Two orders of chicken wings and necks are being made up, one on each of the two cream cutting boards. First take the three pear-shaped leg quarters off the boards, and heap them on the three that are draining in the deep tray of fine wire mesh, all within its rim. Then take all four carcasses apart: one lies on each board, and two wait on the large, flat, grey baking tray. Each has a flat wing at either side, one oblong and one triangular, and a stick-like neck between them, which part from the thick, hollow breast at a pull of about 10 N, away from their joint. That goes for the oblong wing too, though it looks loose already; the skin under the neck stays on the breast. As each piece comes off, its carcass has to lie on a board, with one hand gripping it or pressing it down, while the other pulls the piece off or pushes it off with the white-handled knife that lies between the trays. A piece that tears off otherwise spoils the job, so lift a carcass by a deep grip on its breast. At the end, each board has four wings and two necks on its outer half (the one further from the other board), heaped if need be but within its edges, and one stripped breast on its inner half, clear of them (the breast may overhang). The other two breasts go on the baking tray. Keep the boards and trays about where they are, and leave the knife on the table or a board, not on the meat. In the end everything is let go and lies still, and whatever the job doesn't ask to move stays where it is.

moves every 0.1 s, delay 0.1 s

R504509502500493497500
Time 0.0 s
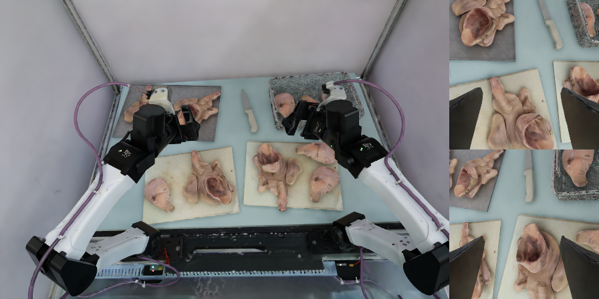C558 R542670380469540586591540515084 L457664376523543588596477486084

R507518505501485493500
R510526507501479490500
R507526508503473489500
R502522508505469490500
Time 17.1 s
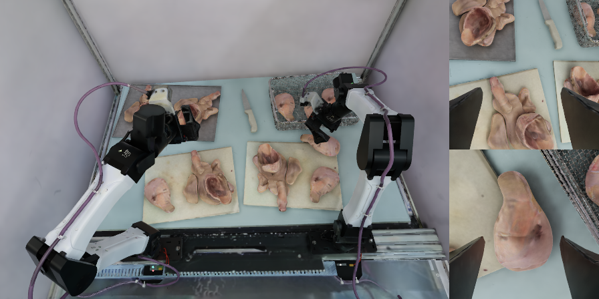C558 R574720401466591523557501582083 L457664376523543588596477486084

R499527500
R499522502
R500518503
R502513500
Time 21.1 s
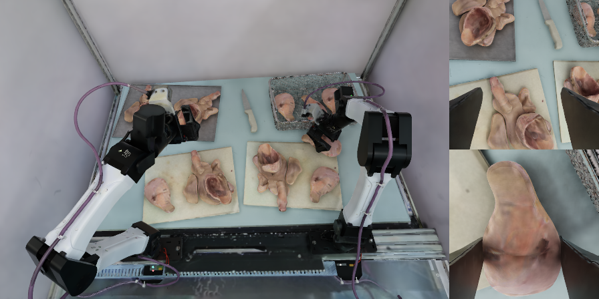C558 R578730397467592520557503582078 L457664376523543588596477486084

R491457523513497504490
R487463525514496504490
R487469524513496505490
R487471524512496505490
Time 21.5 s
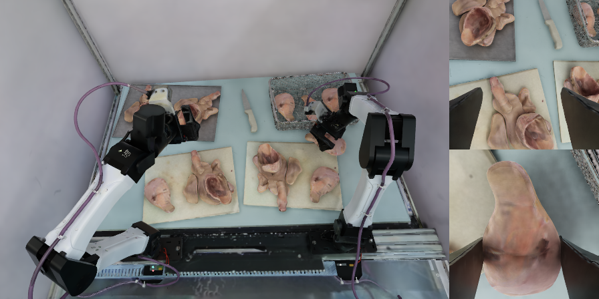C558 R580726396469593519558503582078 L457664376523543588596477486084

R487470525513496505490
R487472524513496505490
R487477519511497505490
R488487513507498505490
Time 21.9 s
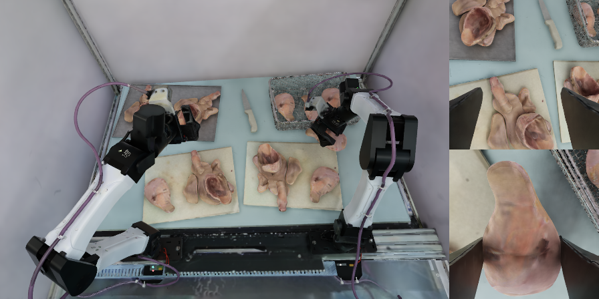C558 R579720400468591526557497582078 L457664376523543588596477486084

R491497508503498504490
R493503505
R496505503
R499505502
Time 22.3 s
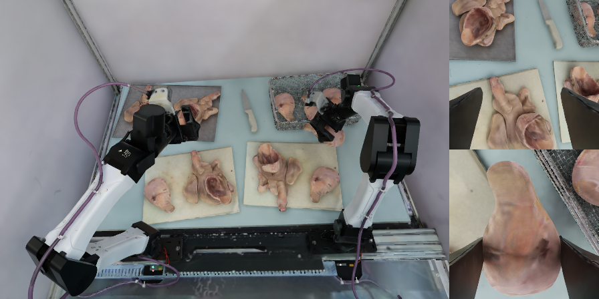C558 R577718402464589528555496583078 L457664376523543588596477486084

R500506502
R501506501
R501506501
R501506500
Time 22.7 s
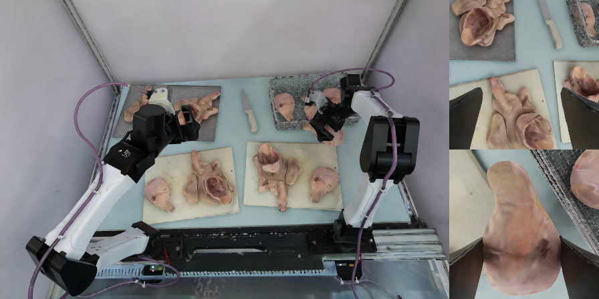C558 R577718403464589529555495583078 L457664376523543588596477486084

R501504499
R501502498
hold
hold
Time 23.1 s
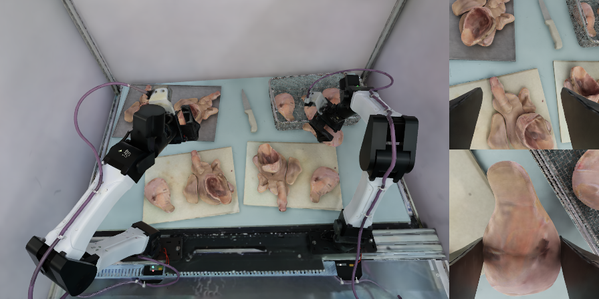C558 R577719403464589528555496583078 L457664376523543588596477486084

hold
R501495499500503500490
R501490500500506500490
R501479501501510500490
R501469503501515501490
R501460509501521501490
R502454514502525501490
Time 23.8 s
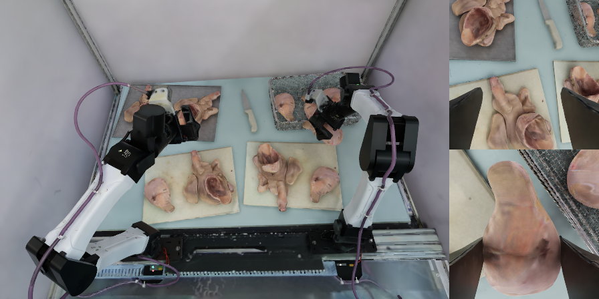C558 R576717404464588530561498579078 L457664376523543588596477486084

R503457523502529501490
R505464529501530501490
R506476535500531501490
R507491539498530501490
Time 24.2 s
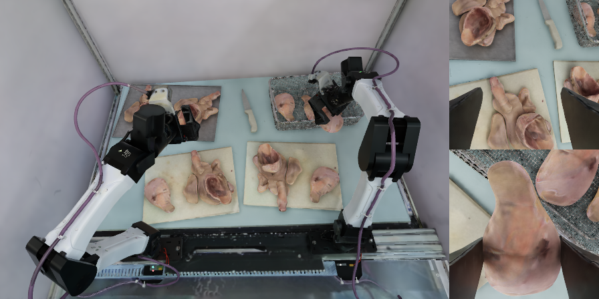C558 R576702415471585543579496561078 L457664376523543588596477486084

R507505530496525501490
R508509530495525501490
R508504533496526500490
R508496532499523499490
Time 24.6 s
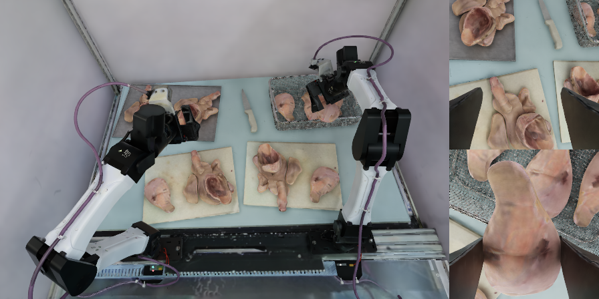C558 R576705425477587544590501544078 L457664376523543588596477486084

R508492538502523499490
R508493536501525500490
R508494532500522499490
R509504534501523499490
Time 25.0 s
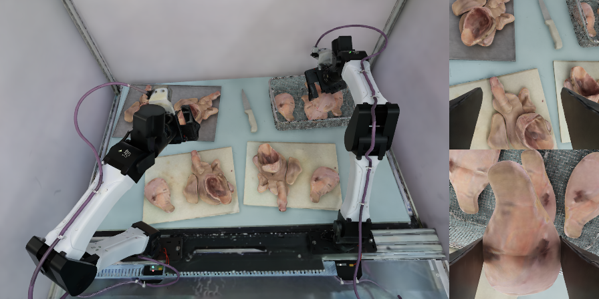C558 R576703439484585550596502528078 L457664376523543588596477486084

R509514530501523499490
R508513520500519499490
R508522515500514498490
R508528510499510498490
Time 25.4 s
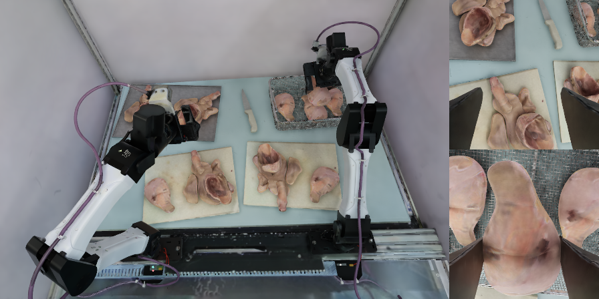C558 R576708445489586550599503515078 L457664376523543588596477486084

R508527511501507497490
R508521511502506497490
R508515509502505497490
R508507507502505497490
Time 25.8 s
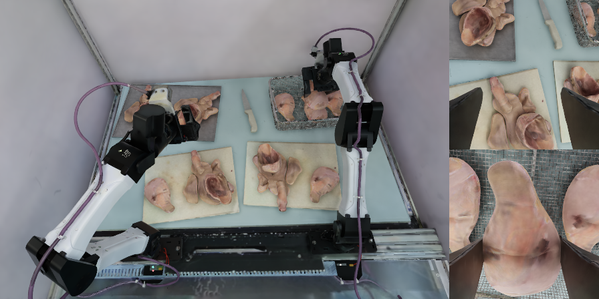C558 R576715446490587548599504512078 L457664376523543588596477486084

R508500507503505496490
R508499507504505496490
R508499507504505496490
R507499506503504497490
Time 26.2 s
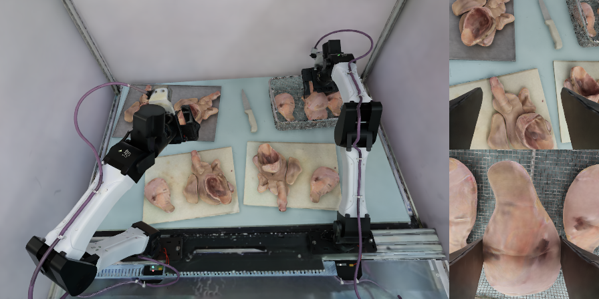C558 R577716446492587549599503511078 L457664376523543588596477486084

R505496503502503498490
R502494502
R501494502
R500502501
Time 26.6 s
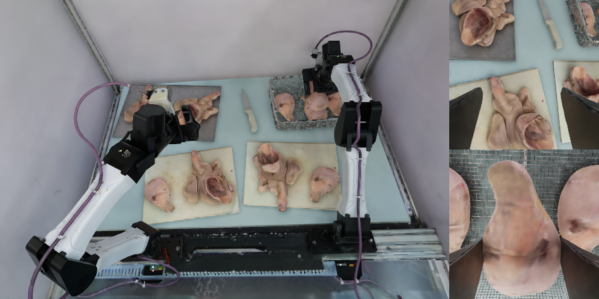C558 R578717447495587550600501508078 L457664376523543588596477486084

R499511500
R499518500
R499519499
R499509501
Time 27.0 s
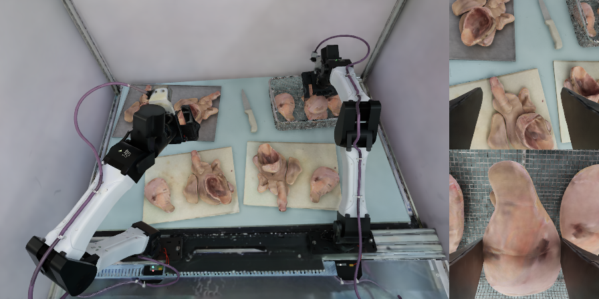C558 R578722448495587550600501508078 L457664376523543588596477486084

R499510497499499500490
R498512494497499501490
R498515492496499501490
R498517490495499501490
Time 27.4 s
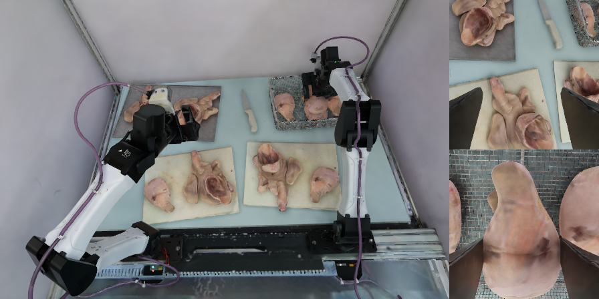C558 R579723448496586551600500507078 L457664376523543588596477486084

R498519489494499501490
R498521487492499501490
R498523485491499501490
R498524484491499501490
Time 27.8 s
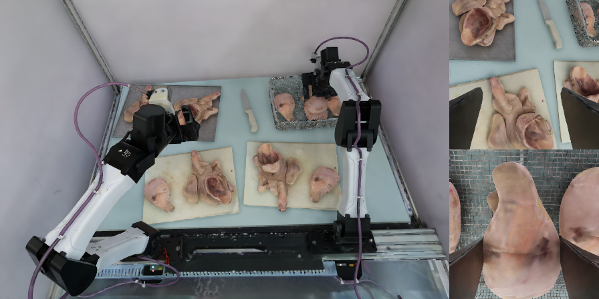C558 R579723448496586551600500507078 L457664376523543588596477486084

R498524484491499501490
R498524484491499501490
R498524484491499501490
R498524484491499501490
R498524484491500501490
R498523485491500501490
R498522485491500501490
R498522484491500501490
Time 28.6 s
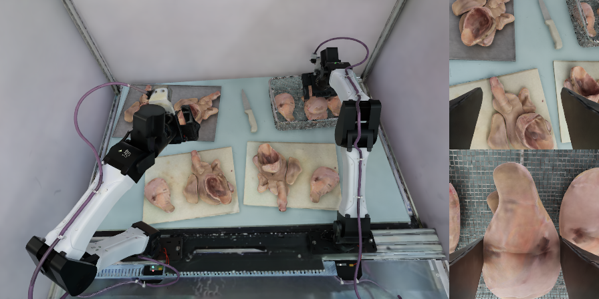C558 R579723448496586552600500507078 L457664376523543588596477486084

R499510492496500500514
R500499500500499500507
R500499500500499500506
hold
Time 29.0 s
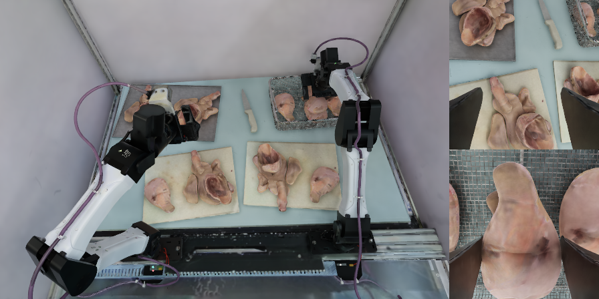C558 R579724448496586552600500508083 L457664376523543588596477486084

R500486503
R499474505
R500463509503499500500
R500456510507500500500
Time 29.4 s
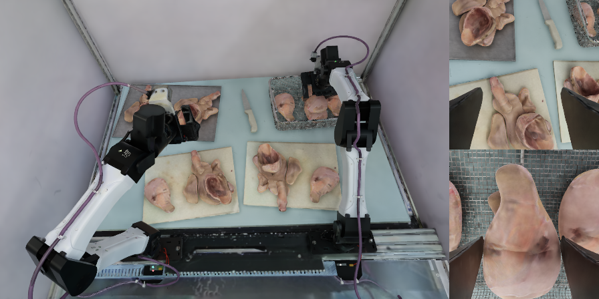C558 R578718451496584554600500508084 L457664376523543588596477486084

R500474502504500500500
R500489495
R498486480499503500500
R496483465500506500500
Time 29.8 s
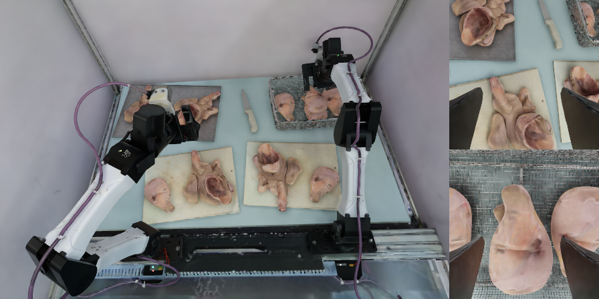C558 R578715452496582556600500507084 L457664376523543588596477486084

R494478454501508500500
R495468471506507500500
R492468471505508500500
R492470472506509500500
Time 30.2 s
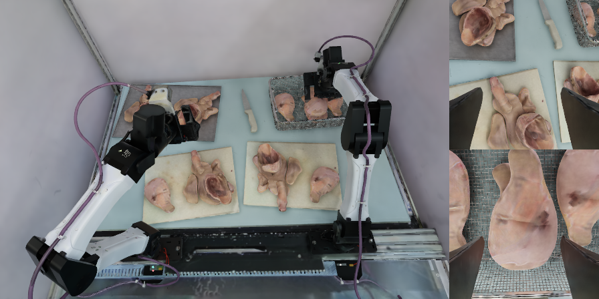C558 R577713439499584554600500502084 L457664376523543588596477486084

R495478462504511499500
R498481470503509499500
R500480472504510499500
R500480472505511499500
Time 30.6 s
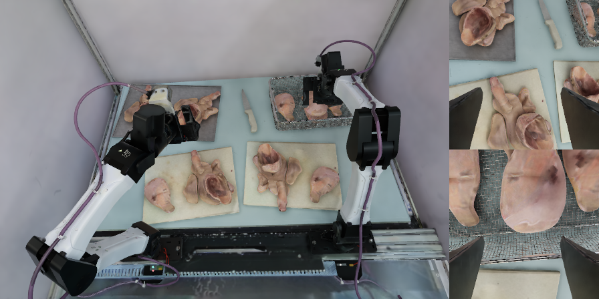C558 R574708427503583556600501494084 L457664376523543588596477486084

R499484461503512499500
R499484469503510499500
R499484471504510499500
R500487469504511498500
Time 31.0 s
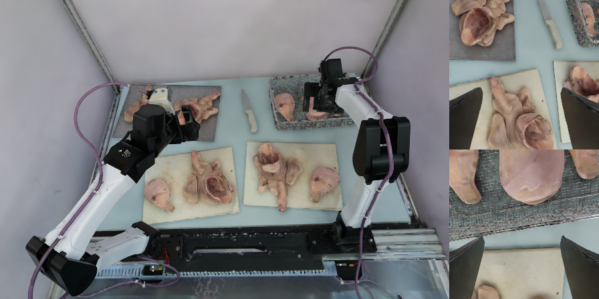C558 R573704416507582557599501486084 L457664376523543588596477486084

R500494459502513498500
R501493468501511498500
R501493469502511498500
R502496467502512498500
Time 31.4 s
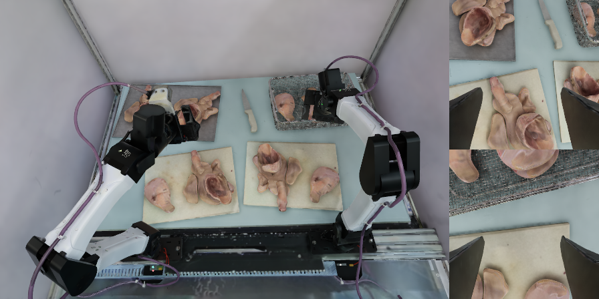C558 R571702405512581558597502478084 L457664376523543588596477486084

R501503455500513498500
R501500464500511498500
R502500466501512498500
R503505463500513498500
